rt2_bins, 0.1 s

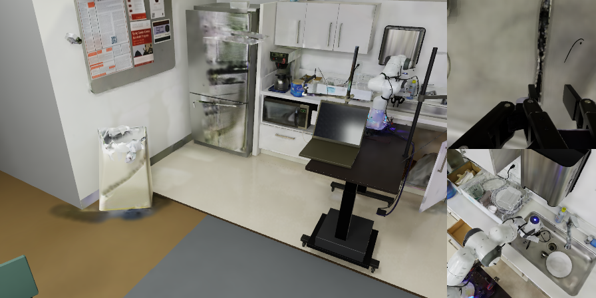R 693 -96 -16, 6 4 -100, -33 95 2, 34. Camera -3036 -241 1180, 76 45 -46, 51 -86 0

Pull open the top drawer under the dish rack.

0 130 130 117 129 128 127 157
